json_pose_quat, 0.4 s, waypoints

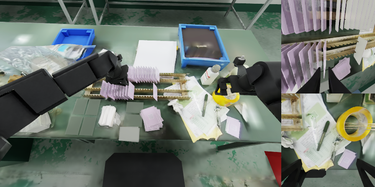R 479 -344 171, 17 0 -99, 0 -100 0, 99. L 561 95 113, 0 -38 -92, -3 -92 38, 13. Base. Camera 217 24 618, 50 0 -87, 0 -100 0
{"right": {"position": [0.479, -0.344, 0.171], "rotation": [0.002, 0.996, 0.000, 0.085], "gripper": 0.099}, "left": {"position": [0.561, 0.095, 0.113], "rotation": [0.195, 0.981, -0.016, 0.003], "gripper": 0.013}, "base": [0.000, 0.000, 0.000]}

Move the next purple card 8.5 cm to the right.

{"left": {"position": [0.554, 0.078, 0.078], "rotation": [0.202, 0.979, -0.014, -0.006], "gripper": 0.014}}
